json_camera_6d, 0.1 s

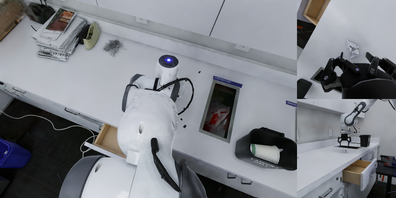R 73 16 876, 0 44 90, -35 -84 41, 88. Camera 867, -1 -43 -90
{"arm": {"position": [0.073, 0.016, 0.876], "rotation": [-0.938, 0.312, -0.149, -0.346, -0.841, 0.415], "gripper": 0.088}}

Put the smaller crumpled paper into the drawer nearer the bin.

{"arm": {"position": [0.078, 0.013, 0.878], "rotation": [-0.946, 0.295, -0.130, -0.323, -0.852, 0.412], "gripper": 0.088}}
